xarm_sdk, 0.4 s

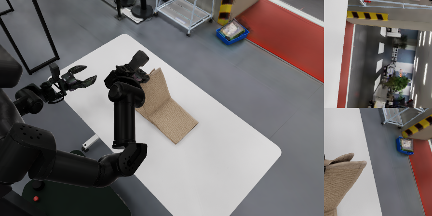R 591 -25 232, 72 18 -66, -2 -96 -29, 9. L 475 243 148, 99 -5 -9, -4 -99 12, 96. Camera 66 -680 1168, 40 41 -82, 72 -69 0
right.set_servo_cartesian([591.4, -25.5, 232.4, -156.6, -43.6, -17.8])
right.set_gripper_position(78)
left.set_servo_cartesian([474.8, 243.3, 148.4, 127.0, -81.3, 50.2])
left.set_gripper_position(850)

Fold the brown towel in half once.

right.set_servo_cartesian([587.1, 27.7, 110.8, -153.3, -41.8, -19.6])
right.set_gripper_position(0)
